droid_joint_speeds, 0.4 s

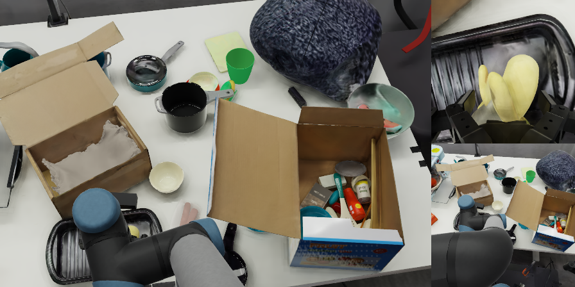R joints -167 -82 131 -147 -91 22, 406 229 33, 13 2 -99, -16 -99 -4, 85. Camera 3 67 1052, 54 -7 -84, -12 -99 0

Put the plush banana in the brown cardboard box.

[0.00, -0.01, 0.00, 0.01, 0.00, 0.00, 0.00]
